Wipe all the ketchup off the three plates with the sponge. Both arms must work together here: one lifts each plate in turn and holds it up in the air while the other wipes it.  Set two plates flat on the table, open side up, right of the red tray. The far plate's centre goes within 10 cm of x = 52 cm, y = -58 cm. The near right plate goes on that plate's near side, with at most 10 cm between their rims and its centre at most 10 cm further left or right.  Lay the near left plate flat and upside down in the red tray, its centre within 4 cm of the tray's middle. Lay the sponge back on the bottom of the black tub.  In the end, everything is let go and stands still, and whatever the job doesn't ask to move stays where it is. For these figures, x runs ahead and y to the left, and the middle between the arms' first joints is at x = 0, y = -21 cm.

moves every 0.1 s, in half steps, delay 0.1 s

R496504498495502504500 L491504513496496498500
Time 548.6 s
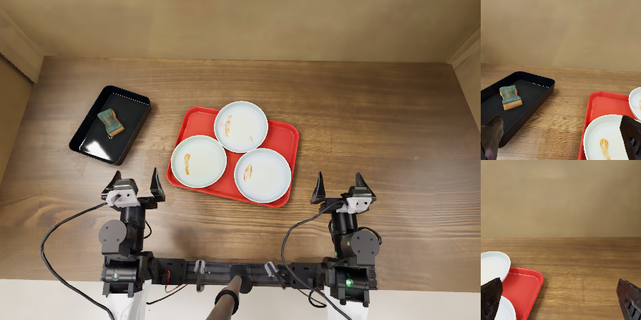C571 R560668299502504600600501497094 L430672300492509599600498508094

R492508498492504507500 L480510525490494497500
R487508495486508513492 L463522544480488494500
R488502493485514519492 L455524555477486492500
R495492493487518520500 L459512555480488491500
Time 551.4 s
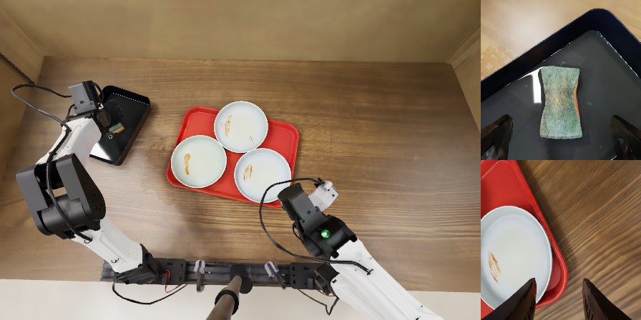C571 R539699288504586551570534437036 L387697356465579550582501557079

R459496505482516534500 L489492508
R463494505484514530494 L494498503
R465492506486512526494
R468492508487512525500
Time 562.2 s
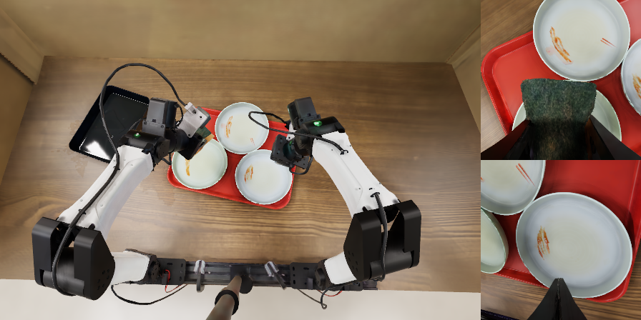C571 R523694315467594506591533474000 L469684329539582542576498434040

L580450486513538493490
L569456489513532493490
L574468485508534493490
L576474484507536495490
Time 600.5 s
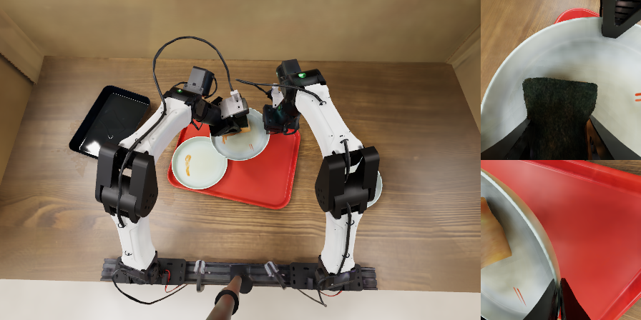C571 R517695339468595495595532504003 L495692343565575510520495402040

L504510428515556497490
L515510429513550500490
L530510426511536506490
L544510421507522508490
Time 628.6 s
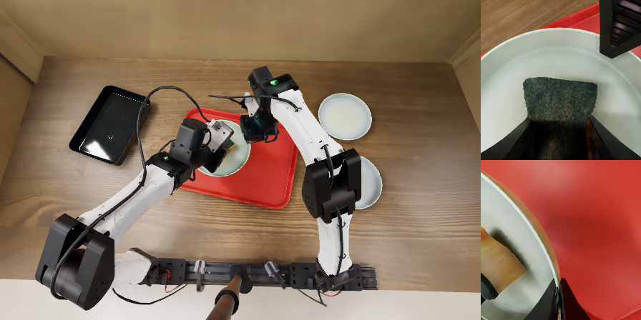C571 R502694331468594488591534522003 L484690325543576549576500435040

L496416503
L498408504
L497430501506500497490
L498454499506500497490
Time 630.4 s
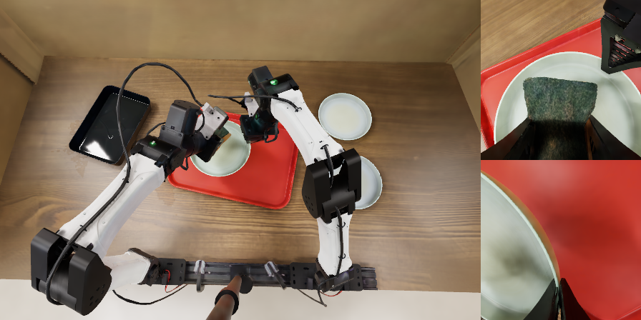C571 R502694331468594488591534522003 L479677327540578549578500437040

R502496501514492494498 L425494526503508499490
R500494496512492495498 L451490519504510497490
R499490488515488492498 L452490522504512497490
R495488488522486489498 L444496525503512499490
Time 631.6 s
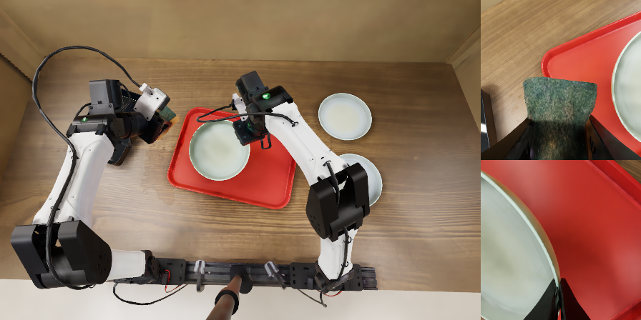C571 R500691333478597511588515545003 L443673338539577550579500439040

R503482490526484485498 L426514533499508497490
R504484488521488486498 L446516525499510497490
R504480488523488487498 L446520525499510497490
R505480491524488485498 L442522528499510497490
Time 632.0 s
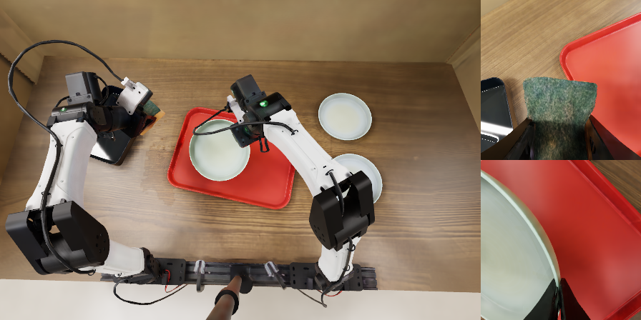C571 R499688333482596521585505552003 L432673342539578550579500438040

R503476490526484485498 L426526533500508496490
R505480491521488486498 L447526524500508496490
R506480492521488486498 L449532523500508496490
R506480492524488485498 L447538524500508496490
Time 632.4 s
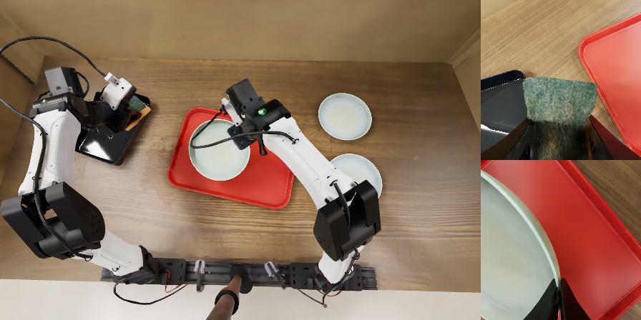C571 R498684333484594531581494558003 L421674346538578549578501438040

R505476491527486483498 L429546530500508496490
R506482489521490486498 L449544518497506496490
R505482491521490486498 L454550519498508495490
R506484492524488485498 L452554522498508495490
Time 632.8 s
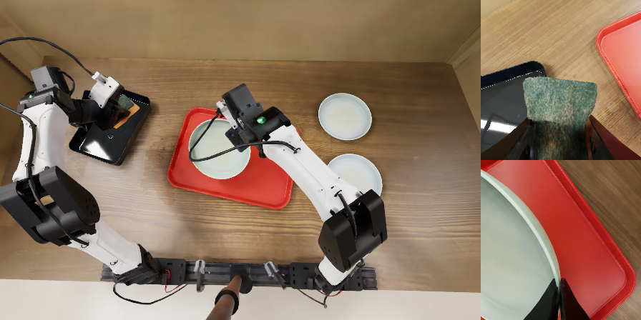C571 R497680333486590541576483563003 L411678350538578549578501438040

R505480491527486483498 L436564527498506495490
R506484489521490486498 L450560517497504494490
R507484490522490484498 L456562515498506495490
R508484493525488484498 L454562519501506494490
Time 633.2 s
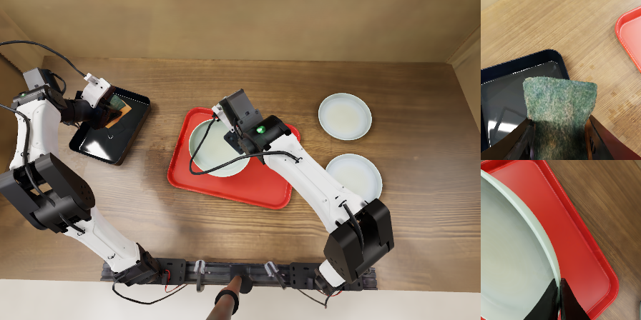C571 R496676334487585551570472565003 L402684353538579549578501437040

R506482492527486483498 L443570522499506493490
R505476491533482481498 L440584518498504492490
R505474491539480478498 L443588517498506495490
R506474489541478474498 L462582512499506493490
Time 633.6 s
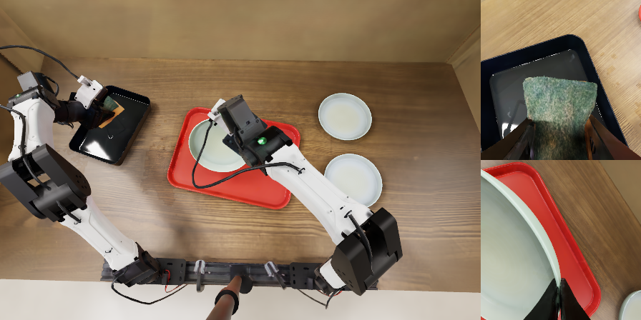C571 R495673334486578561564460566003 L394690356538578549578501437040

R508476489540478471498 L477574508499506493490
R508480489541478470498 L491566504501504494490
R508484489541478470498 L496562507503504495490
R509492487541478470498 L501566498499504493490
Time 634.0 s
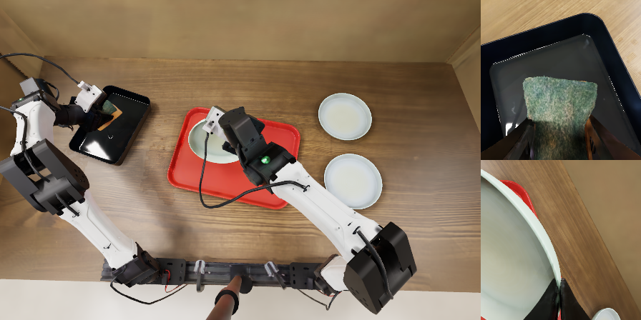C571 R493666335482561578550438560003 L388699359538578549577502436040

R509498487541480470498 L508580489494502490490
R508508486539480469498 L510592485491502486490
R506516485538478466498 L512596482491502486490
R506524485538478466498 L512592482491502486490
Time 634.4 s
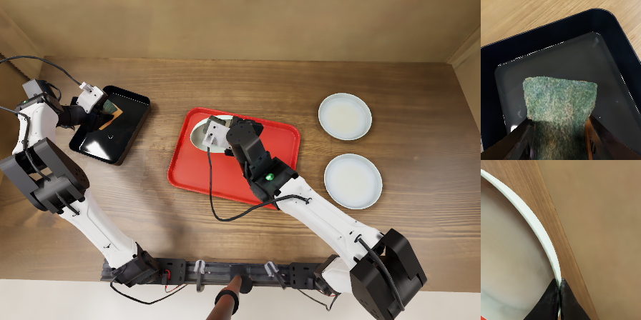C571 R492663335476541588537420547003 L387703360537578551577505436040

R504528484537478468498 L513590480490502488490
R500536484537476468498 L512578482490502488490
R497544485536476467498 L511572479490502488490
R495560488532476465498 L511564479492502489490
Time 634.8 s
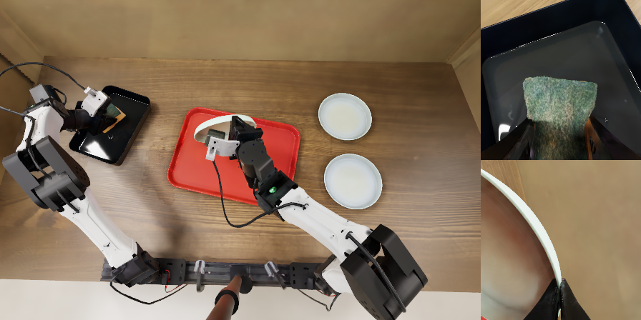C571 R491661334470518593524407526003 L387708360538578550577504436040

R495578488529476463498 L510558481492502489490
R498580492529476463498 L510556481492502489490
R498574490527476467498 L510554481492502489490
R498566490518482471498 L510552481492502489490
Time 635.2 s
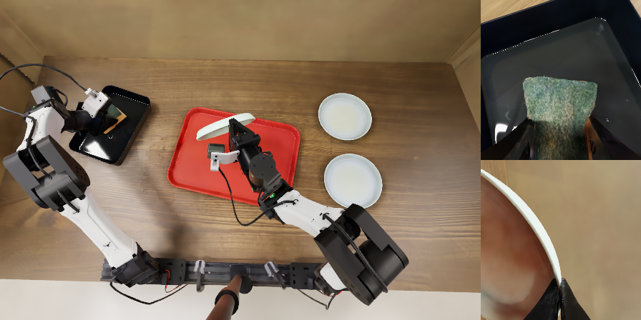C571 R489665334460501592511401506003 L387709360538578550577504436040

R499560488507486479498 L510552481492502489490
R501552489501492485498 L509546482494502490490
R506548489498494490498 L506526489497502494490
R509550491498498492498 L504506497
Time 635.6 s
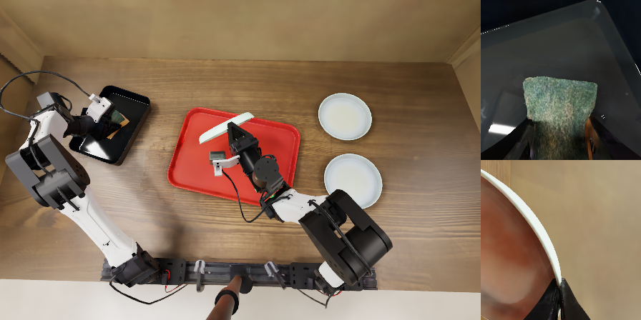C571 R487670333453497588502400498003 L388715358541578547576499436040

R511552492497498494498
R513546493496500495498
R513540493494500494498
R513532493493500496498
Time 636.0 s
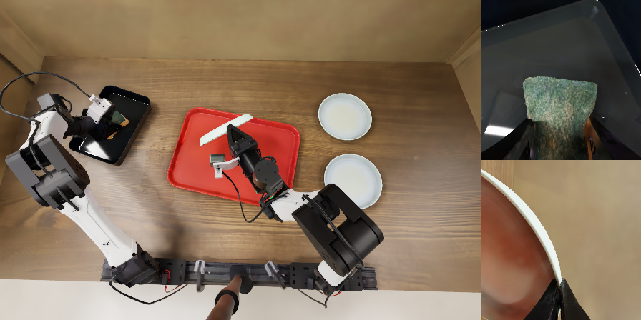C571 R487673333452497588501400497003 L389715358542578547576499435040

R513530493495500497498
R514530494495502497498
R514530494495502497498
R512526495495502497498
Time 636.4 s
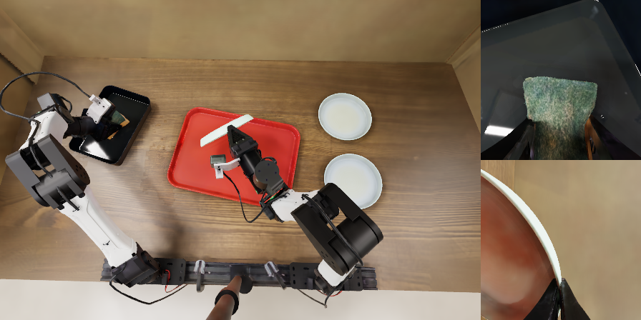C571 R488674333452497588500400497003 L389715358542578547576499435040

R506514497
R504504497
hold
hold
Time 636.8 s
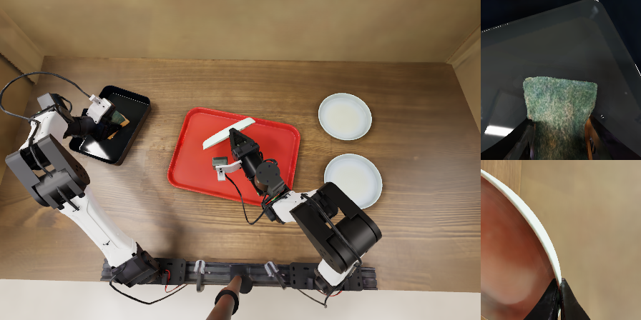C571 R489677332452499588499400499003 L389715358542578547576499435040

hold
hold
R502500501499500502514 L500500500500500500521
R500500500499500502514 L500500500500500500521
R500500500499500502510 L500500500500500500518
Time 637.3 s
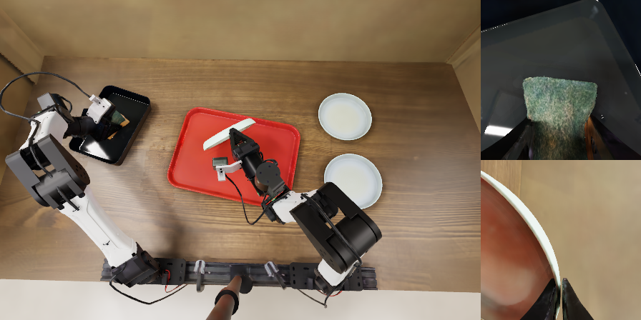C571 R489676332452499588499400499010 L389715358542578547576499435050

hold
hold
hold
hold
R504508493496500498500 L500500500500500500508
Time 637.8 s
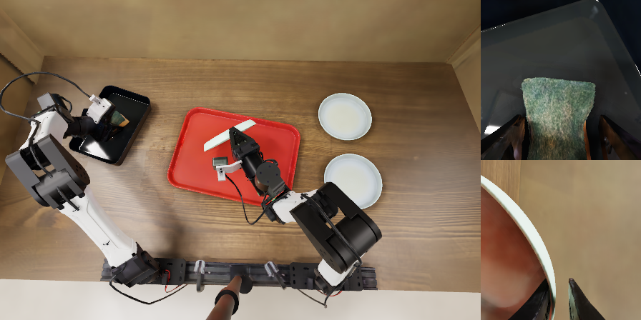C571 R489676332452499588500400499015 L389715358542578547576499435060

R508514486493500496500 L500500500500500500508
R511516479489500494507 L495488504504500502500
R513508475491500495507 L491478509505500503500
R512494473495500497507 L484450514511500506500
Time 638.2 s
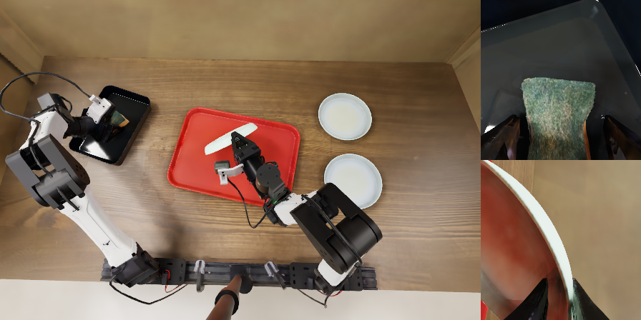C571 R490682330452506588496400505020 L389715358542578547576499435067

R512494473495500497500 L474422520515500510500
R508490481 L474420520515500510500
R509490480496500500505 L468394522518498512500
R510494476494500499505 L468374517518498512500
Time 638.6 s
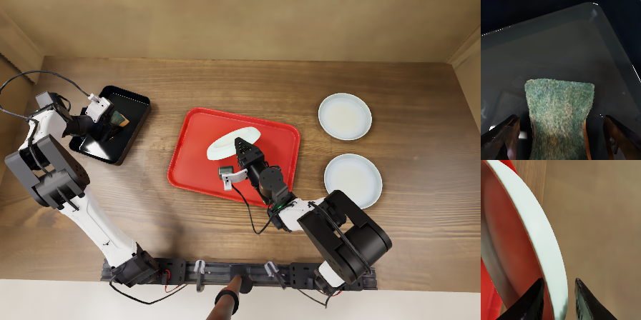C571 R493685326453513587492401511027 L388714358542578547576499435067

R513496471492500498508 L474360507513498509500
R511494470492500498506 L477352501511500508500
R509494471490500497509 L483370498511500506500
R505492473492500498506 L486392497511500506500
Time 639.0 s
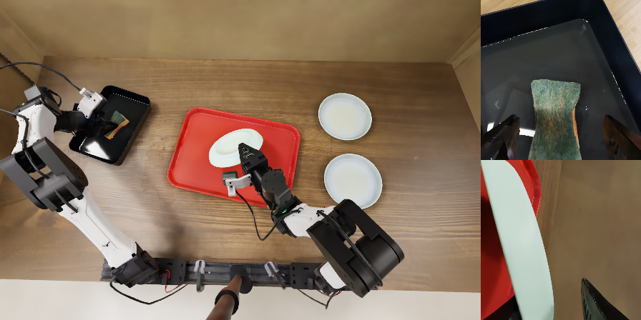C571 R496689322454522586488403519037 L388704356544578544576494435067

R500492479491500500509 L488416501511500506500
R496494482489498499507 L485426508513500509500
R490496488488498498510 L484430514517500511500
R484492496488498498506 L484432512515500510500
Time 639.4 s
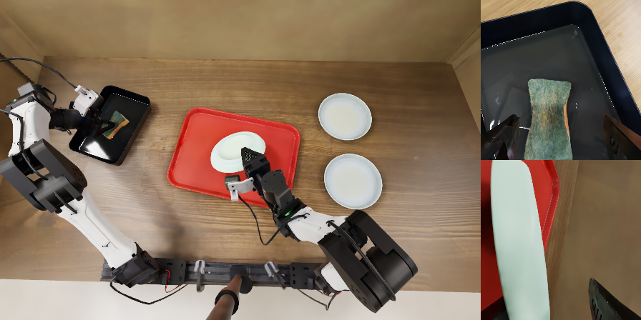C571 R498693319456533583484406529050 L388700354545578542576491435067

R479498505482498495509 L485432510515500510500
R472496515482496495507 L484432512515500510500
R468496517480496494509 L485440510513498509500
R470506518477496492506 L490458506510498507500
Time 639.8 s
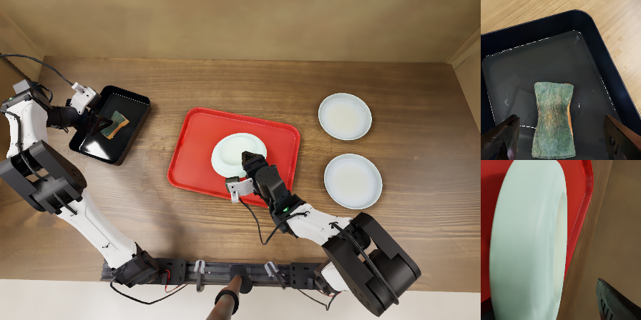C571 R499701318461551576476414545062 L387696355543578545576495435067

R474520515473496488507 L497484501
R475526514473494488500
R475510514482494495500 L501512498
R480498508491496500500 L500512500
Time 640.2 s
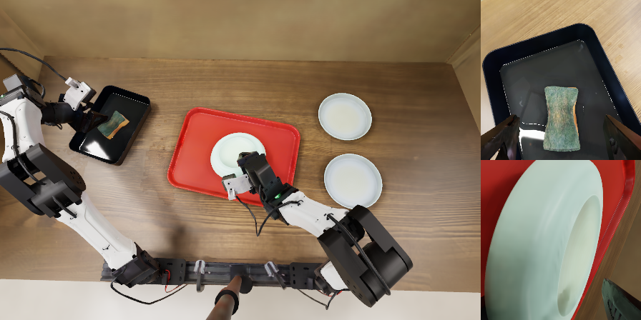C571 R498709317467569565467427560070 L386691355541577548576500435067

R490496502494498499500 L501512498
R495498497492498498500 L501512498
R494496499494498499500 L501510498
R491492504497498501500 L501510498
